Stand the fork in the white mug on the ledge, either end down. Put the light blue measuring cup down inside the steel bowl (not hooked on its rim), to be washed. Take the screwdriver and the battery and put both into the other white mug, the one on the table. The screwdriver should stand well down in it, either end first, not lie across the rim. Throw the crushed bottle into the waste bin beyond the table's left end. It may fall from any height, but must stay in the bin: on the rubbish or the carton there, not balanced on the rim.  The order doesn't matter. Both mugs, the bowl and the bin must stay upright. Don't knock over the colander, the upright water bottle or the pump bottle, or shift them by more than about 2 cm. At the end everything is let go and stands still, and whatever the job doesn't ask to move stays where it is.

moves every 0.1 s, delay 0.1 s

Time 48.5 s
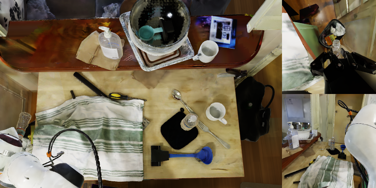C575 R331869280495599510405492531040e424743226

R478553493498511498490
R481553494499511497490
R483554494501511496490
R484554494502512495490
R485554494503512494490
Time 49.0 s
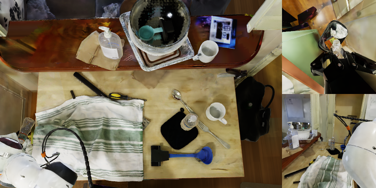C575 R326887276499600509409495542040e416756227

R486553496505512493490
R487550497506511493490
R488545499506509494490
R489539499506508495490
R490528501505506496490
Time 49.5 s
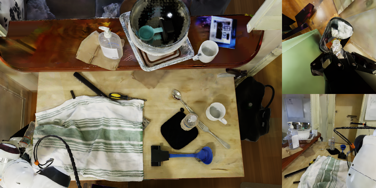C575 R324904274508599514415499552040e408771223

R492523502504505496490
R493519502504504496490
R494518502504504496490
R495517501504504496490
R495517499504503497490
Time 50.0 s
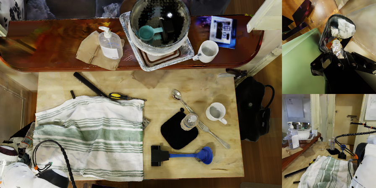C575 R323911274512598518417500556039e405781220

R495516499503503497490
R496515499503503497490
R496514499503503497490
R497511499503502497490
R497509498502502498490
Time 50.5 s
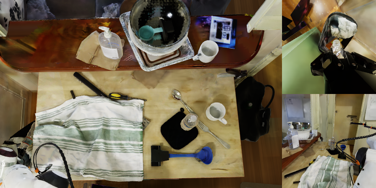C575 R322915274515597520419500558039e404787218

R497506498
R498505498
R499504498
R499504497
R499504497
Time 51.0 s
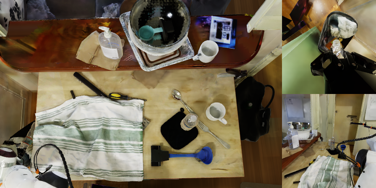C575 R322916274516596522419500559039e404789218

R499504497
R499502498
hold
hold
hold
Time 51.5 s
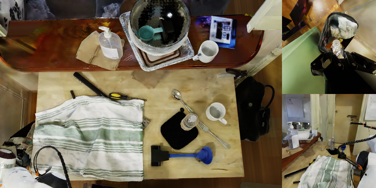C575 R321917274517596522420500560039e403791216

hold
hold
hold
R501500500500499500540
R501500500500499500540
R501500500500499500539
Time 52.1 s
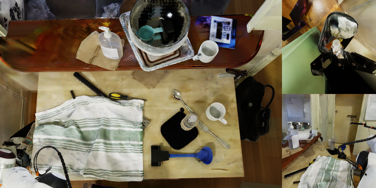C575 R321917274517596522420500560043e403791217

R501500500500499500531
R501500500500499500523
R501500500500499500514
R501500500500499500505
hold
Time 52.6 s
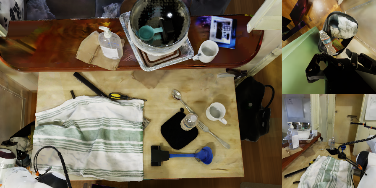C575 R321917274517596522420500560078e403791217

hold
hold
hold
hold
hold
